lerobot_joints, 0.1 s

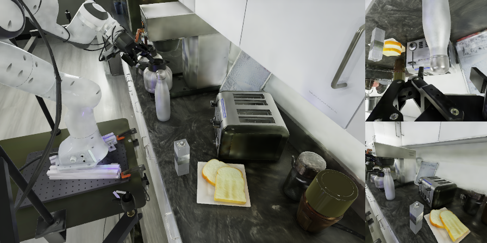R joints 49 -42 6 -160 -50 105 116, 319 129 277, 59 -52 -61, 68 73 3, 74. Camera 178 -796 737, 23 72 -65, 95 -31 0
{"j1.pos": 49.5, "j2.pos": -42.2, "j3.pos": 5.9, "j4.pos": -159.9, "j5.pos": -49.9, "j6.pos": 104.5, "j7.pos": 115.8, "grip.pos": 84}

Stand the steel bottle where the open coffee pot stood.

{"j1.pos": 51.0, "j2.pos": -42.5, "j3.pos": 6.8, "j4.pos": -157.7, "j5.pos": -46.5, "j6.pos": 101.2, "j7.pos": 113.1, "grip.pos": 85}
